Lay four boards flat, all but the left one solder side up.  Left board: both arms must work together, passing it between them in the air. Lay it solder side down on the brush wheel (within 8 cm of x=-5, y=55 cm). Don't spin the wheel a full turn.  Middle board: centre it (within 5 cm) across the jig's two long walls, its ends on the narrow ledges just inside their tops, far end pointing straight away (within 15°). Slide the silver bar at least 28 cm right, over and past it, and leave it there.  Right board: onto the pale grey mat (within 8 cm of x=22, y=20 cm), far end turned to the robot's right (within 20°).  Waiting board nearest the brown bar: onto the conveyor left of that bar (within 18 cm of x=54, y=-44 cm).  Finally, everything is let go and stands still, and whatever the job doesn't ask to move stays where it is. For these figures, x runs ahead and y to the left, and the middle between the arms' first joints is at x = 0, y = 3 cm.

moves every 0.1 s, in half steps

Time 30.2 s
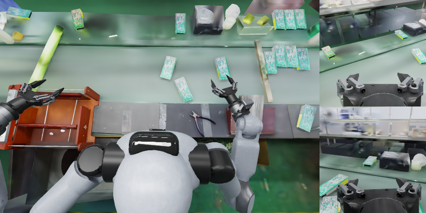C575 R580692344476526594596496526090e591702188 L389651317533557575590504458090e387626174

R514504501498500500488 L515516510500500498500
R530510505496502500488 L532530517500500496500
R542514506496504500492e539466494 L550542523499502492500
R541512508496504500500e547456493 L552544525499502492500
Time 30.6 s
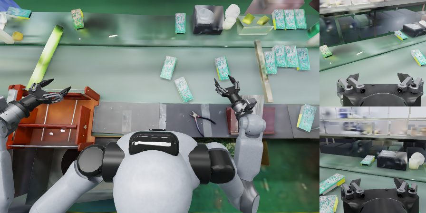C575 R585693345477527593597496525079e595699188 L394657321534556576591501458090e386628175

R546520505492504497500 L554544525499502494500
R548516507494502499500 L556542526499500494500e478522518
R548514507494502499500e538462500 L556542526497500492500e476520522
R549514509494504499500e542454498 L558542524497502492500
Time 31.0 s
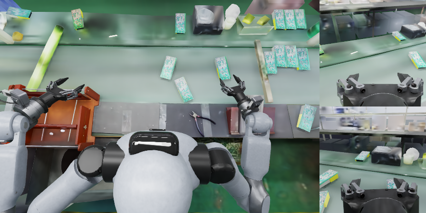C575 R593696347478531592597497524079e602692189 L404665327536555575591496459090e381631179

R548518507492504499500 L556542524495502493500
R550516507494506499500 L558540526495500493500
R548512507494504499500e534460503 L556540526495500493500
R546512507494504499500e540450504 L558542522493502493500
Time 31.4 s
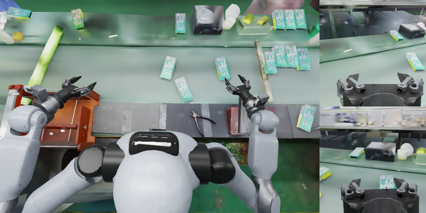C575 R602699348480535592598498522079e609686190 L415673333538556574591491460090e375632186

R550516507492504497500 L558540524493502493500
R548516507492504499500 L558538524492500495500e463522553
R550512507492504499500 L560538522492500495500e462526559
R548510507494504501500e531456509 L564534522493502493500
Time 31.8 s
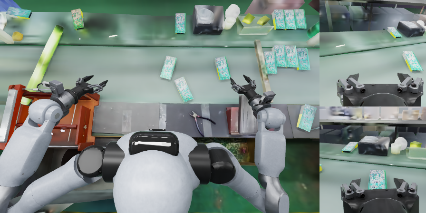C575 R611701350482540590598498520079e614681192 L426681338539558571591486462090e368635197

R547508509494504501500e533450509 L560534522490500495500
R550516505490504497500 L560534522490500495500
R550514507492504499500 L562534520490500495500
R548512507494504499500 L561534518488500497500e472524584
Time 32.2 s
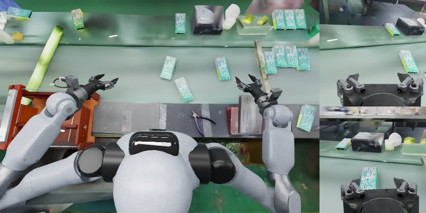C575 R620704351485544588598499518079e619673195 L437688343540562567591480464090e361637213

R550512507494506499500e525460515 L565532516488500497500e477526588
R547508509494504499500e526452517 L567526517490500497500
R548514507490504499500 L567526513490500497500
R548514507492506499500 L565526510488498499500
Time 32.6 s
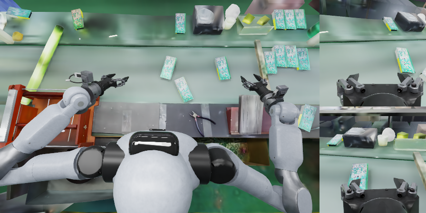C575 R629706353487549586599499515079e624667199 L450694347540566563591475468090e358640232

R548510507494504499500 L566528507488498499500
R548510507492504499500e520466520 L568526507490498499500
R550510507492504499500e520460522 L566526503488498499500
R548512507492504499500 L568524499488498499500
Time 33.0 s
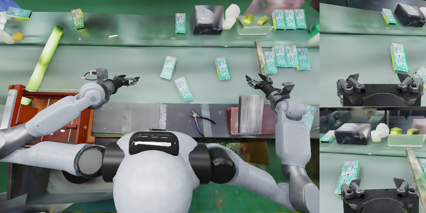C575 R637708354489552584599500513079e627662202 L462698348539571559592473472090e358642250

R550514505492506499500 L566522499490496501500
R548512507492504499500 L569524495490496501500e530490603
R546512507492504501500 L569522491490496501500e536484602
R548512505492506501500e514468525 L563520492492496503500
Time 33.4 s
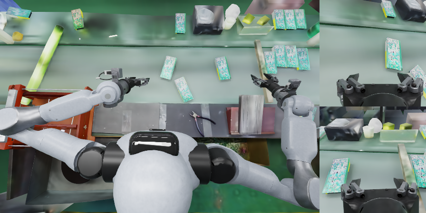C575 R647710356492557581600501510079e630658208 L477703347536575555593471478090e365641274

R548512505492506499500e514466525 L565518490492494503500
R550512505492504497500 L565518488490494503500
R548510507492504499500 L570518487490496501500
R550510507492506499500 L567516491492494501500
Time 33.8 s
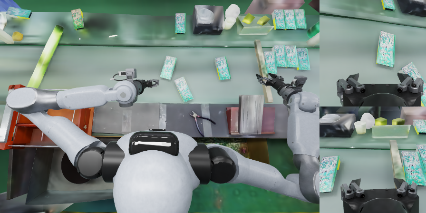C575 R655711358494561579600500508079e632653213 L489707345533579551594471484090e375642291

R548512505492506499500 L565516488492494503500
R548514503492506501500 L568514487492494503500
R548514503492504501500 L568514487492492503500e583484571
R548514503490504499500 L566514484492492503500e584478565
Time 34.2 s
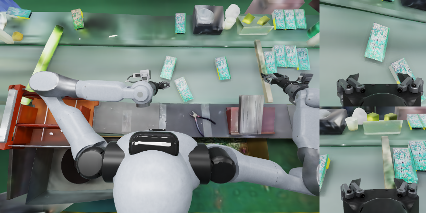C575 R665714359497566575600500504079e634649220 L504710341528584547596472493090e394641309

R550512503490506499500 L561512488492494503500
R548510503490506499500 L564514486492492503500
R548512501490506499500 L566512486492490503500
R548512501490506499500 L568512483492492503500
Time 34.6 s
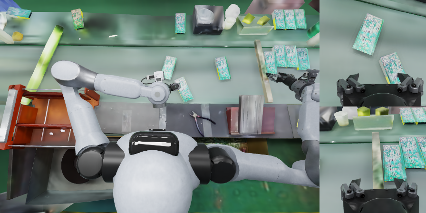C575 R674715360499570571600500501079e636645227 L517713338523587544597475500090e412640319

R548512501490508499500 L566510484491492505500e593486533
R544510500492508499500 L560510484491492505500e588484527
R528508499494504499500 L537504496498494504500
R522506496494502499500 L529504495496496502500
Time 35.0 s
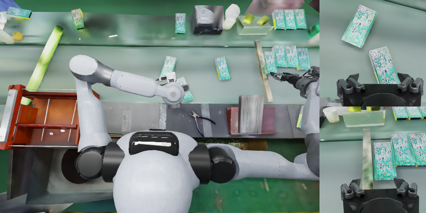C575 R681716361502574568600499497079e636642233 L528715335519590540597477506090e427639324

R520506498 L529504491496494504500
R520506498496504500500 L531502491496494504500
R519506496496504500500 L527502493
R510504499 L514500499
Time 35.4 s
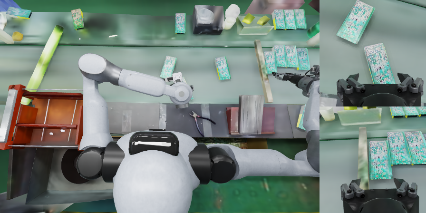C575 R685717361504575566600499496079e636640236 L533715334516591539597479509090e434639325

R508504499496502500500 L513502495498498502500
R510504497 L513502495
R510502499 L515500495498498500500
R510504497 L511502495
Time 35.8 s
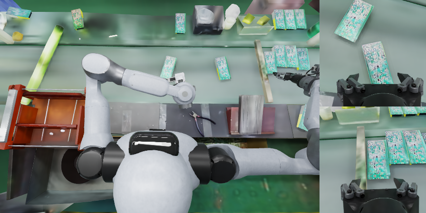C575 R686717361504576565600499495079e636640238 L535716333515591538597480510090e438639325

R508504499498502500500 L511502495498498502500
R508504499 L511502495
R508504499496502500500 L510500497498496500500
R506504497 L506500499
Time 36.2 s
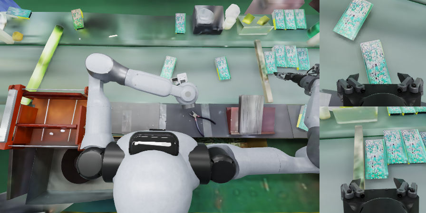C575 R688717361505577564600498494079e636639240 L537716332514592537597481512090e440639325

hold
R502502496
R502502496
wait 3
R502510524502500498500 L502506502
R503516549 L503512506
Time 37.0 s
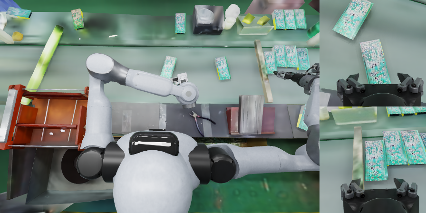C575 R688718365505576564600498494079e636638243 L537717332514592537597480513090e441640325

R502522560500500496500 L505516509498498500500
R508522561501502494500 L505518509
R508526559501502494500 L507518511
R508524561 L505518511498498500500
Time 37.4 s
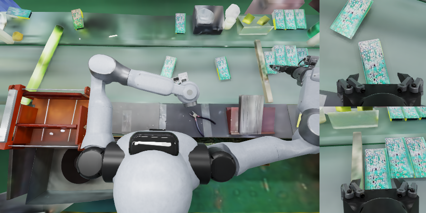C575 R688723378507576565600496494079e633637259 L539720334513592536597480514090e442642325

R509520555502502496500 L505516511
R509514549 L505516509
R508512539 L503514506
R506506523502500498500 L502508504
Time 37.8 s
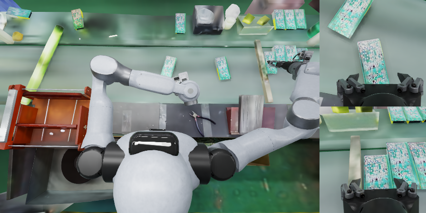C575 R689726387509575566600495493079e629640271 L540722335513593535597480515090e443643325

R506502519 L502506504
R504504520502502498500 L502506504
R499504526 L502508504500498500500
R500504520 L502506504
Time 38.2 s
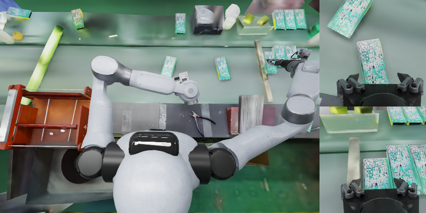C575 R689727391510574566600494493079e627642275 L540723336513593535597480516090e443644325

R503500514 L502506504
R503500512 L502504504
R501500514 L500504502
R499500514502500498500 L500504502
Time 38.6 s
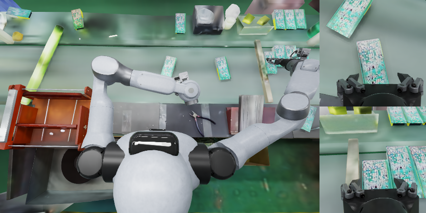C575 R690728393510574566599493492079e625644279 L540724336513593535597480517090e443644325

R499500514e493500511 L502506504
R497500510 L502504504
hold
hold
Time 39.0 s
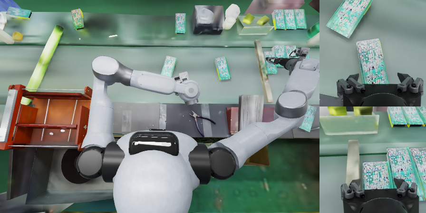C575 R689728394510574567599493492079e624644280 L540724336513593535597480517090e443645325

hold
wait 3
R500504500 L498502502
R500510500 L498504504
R500514500 L497506506
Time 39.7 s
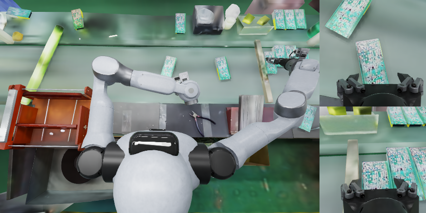C575 R690729394511574567599493492079e624645280 L541725336513593535597480516090e443645325

R498512502 L495506508
R498510502 L495506508
R498512502 L495506508
R498512500 L495506508
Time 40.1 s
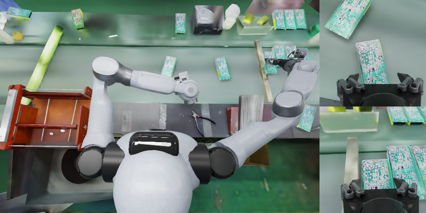C575 R690731394511574567599493492079e624647281 L540726337513593535597480516090e443645325

R500510498 L493506507
R501508494 L495506508
R501508492498500500500 L495506508
R499506490 L495506506
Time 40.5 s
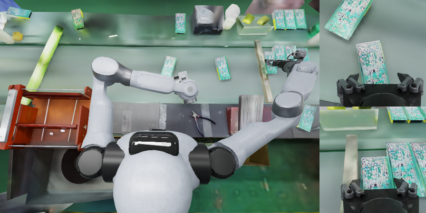C575 R690733393511574567599493492079e624647281 L540727339513593535597480516090e442646325

R499504488 L495506506
R500504484 L495508506
R499504486498500500500 L495508508
R499502486e502484496 L493508505
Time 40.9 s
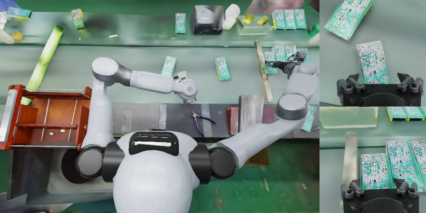C575 R690733390511574566599493492079e625645278 L540728339513593535597480516090e442647325

R499502486496500500500e502484496 L495506506
R502506482 L495508506
R501502486 L495508506
R502504484 L496508504
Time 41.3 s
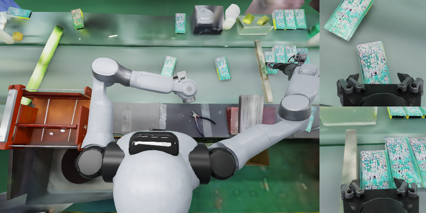C575 R691733387511575565599492492079e627643276 L539730340513593535597480516090e442647325

R502502484 L496508504
R502502484498500500500 L496508504
R502504484 L496508504
R502502484496500500500 L498508504
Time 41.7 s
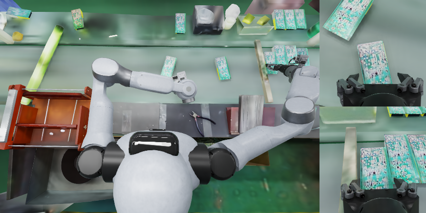C575 R691734385511575565599493492079e628642274 L539731340513593535597480516090e441648325

R502502484 L498508504
R501502486 L496508504
R504504484 L496508504
R503504486498500502500 L496508504
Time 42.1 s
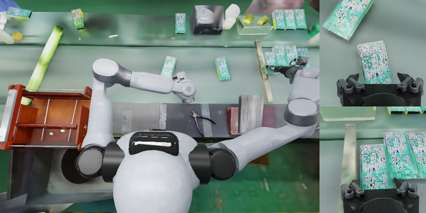C575 R691734382510576564599493493079e629641272 L539733341513593535597480516090e441649325

R503504486 L496508504
R503502488 L498506504
R503506490500496504500 L498506504
R503506494499494506500 L498506504
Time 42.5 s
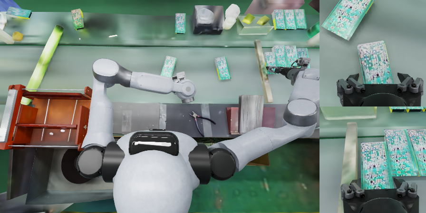C575 R691734380507577564600495494079e629641272 L539734341513593535597480516090e441649325

R509508493500496504500 L496508502
R504506496499496506500 L496508504
R504504496 L496506504
R506502499 L498502504
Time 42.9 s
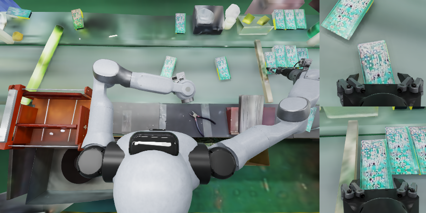C575 R691735379503577563600499497079e627645275 L538735342513593535597480516090e441650325

L498500502
hold
hold
hold
R500502500500500500482 L498500500498500500465
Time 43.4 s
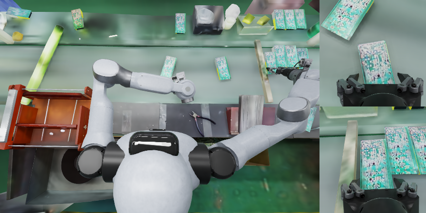C575 R692735379503577563600499497077e627646275 L538735342513593535597480516085e441650325

R500500500500500500482 L498500500498500500465
R502500500500500500487 L500500500500500500475
R500500500500500500487 L500500500500500500485
R500500500500500500487 L500500500500500500485
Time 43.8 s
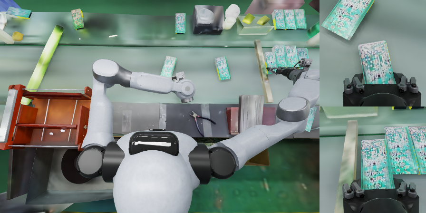C575 R692736379503577563600499497074e627645275 L538735342513593535597480516071e441650325

L500500500500500500484
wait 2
R500482500 L500482500
R500466500 L500464500
R500446500 L498444500
R500438498 L494438497
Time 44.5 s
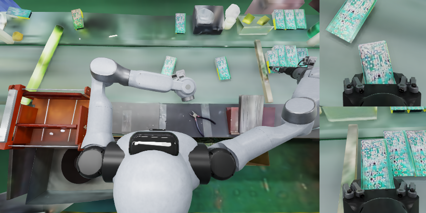C575 R692729378503578563600498497074e628641273 L537728341512593534597481517071e440646325

R498436496 L486436495
R497438494 L481438490
R496462498 L488462495
R496484504 L498486498
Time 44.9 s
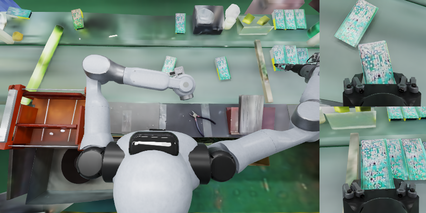C575 R692720377503577563600499497074e630635268 L534719340513593535597481516071e436642325

R496498502
R496496502
R498496502
hold
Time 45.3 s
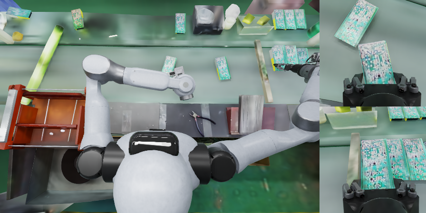C575 R692720377503577563600499497074e630635267 L534719340513593535597481516071e435641325

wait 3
R476500500 L483496504504504500490
R456500498500502500490 L467492509508508499490
R432500497500504502490 L457492512510510499490
R422498500 L453494507510512501490
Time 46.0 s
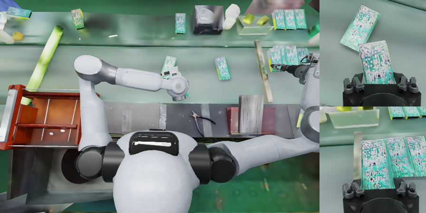C575 R687720376506578562600497493074e633632259 L529718342515591538597479511071e429640324

R417498502502500502490 L453494507510512501490
R421498502502502502490 L451494507510512499490
R421496502502502502490 L449496505510512499490
R421492502502502500490 L447496505510512501490
